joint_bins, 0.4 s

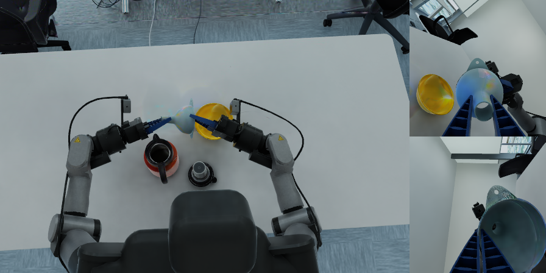R joints -25 -21 10 -72 53 -57 72, 456 3 258, 39 90 17, 14 13 -98, 2. L joints -26 31 -8 -69 -54 -65 -49, 461 90 235, 38 -92 -1, -50 -22 84, 24. Camera 36 -15 1363, 31 -1 -95, -4 -100 0

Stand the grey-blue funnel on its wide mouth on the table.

128 127 129 126 128 130 130 76 127 128 128 130 128 126 128 19
